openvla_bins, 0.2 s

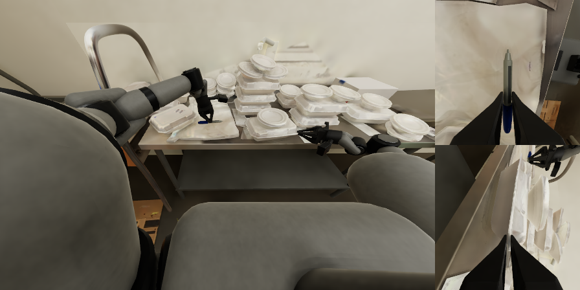R 380 -57 562, -80 -21 56, -22 -77 -60, 6. L -38 -127 621, 25 65 71, 17 70 -70, 13. Base. Camera 432, 0 -70 -72

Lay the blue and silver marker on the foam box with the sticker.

126 138 124 126 137 136 10 122 111 117 132 128 128 22 128 128 128
